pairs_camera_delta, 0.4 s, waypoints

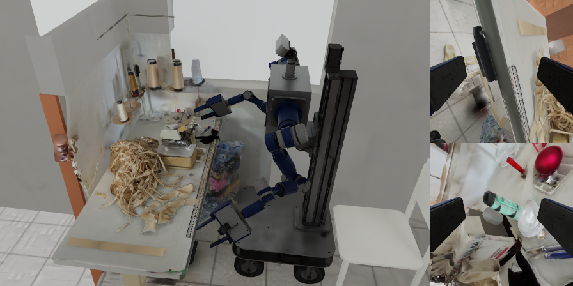R -88 -173 2237, -90 33 28, 40 39 83, 86. L -36 382 1548, -81 53 26, -57 -81 -12, 86. Camera 1232, 0 -83 -56

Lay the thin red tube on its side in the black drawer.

R: position x=-42 y=-22 z=-43 rotation rx=+20.3 ry=-4.5 rz=-3.2 | L: position x=+0 y=+0 z=+0
